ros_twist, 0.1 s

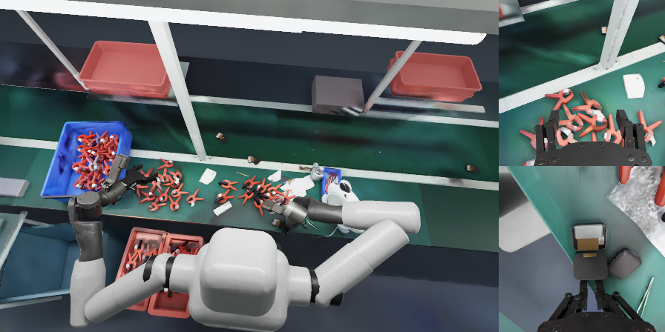R 219 -186 34, -3 -4 -100, 89 -45 -1, 10. L 365 432 218, 75 -32 -58, -38 -92 1, 72. Camera 28 -7 1130, 40 2 -92, 9 -100 2

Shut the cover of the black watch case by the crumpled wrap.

right_twist: {linear: {x: 0.015, y: 0.036, z: 0.001}, angular: {x: 0.00, y: 0.00, z: 0.00}}
right_gripper: {position: 0.010}
left_twist: {linear: {x: 0.000, y: 0.000, z: 0.000}, angular: {x: 0.00, y: 0.00, z: 0.00}}
left_gripper: {position: 0.072}
